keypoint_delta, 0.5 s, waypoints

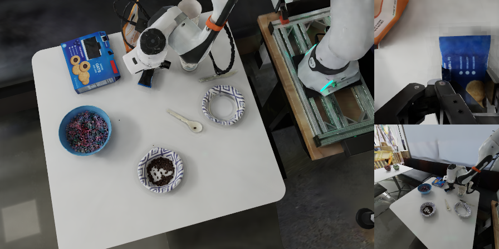R -135 1100 569, -13 94 30, 94 21 -25, 37. Camera 1126, 0 96 29, 100 0 0

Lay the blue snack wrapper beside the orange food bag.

R498499496477492504509504496
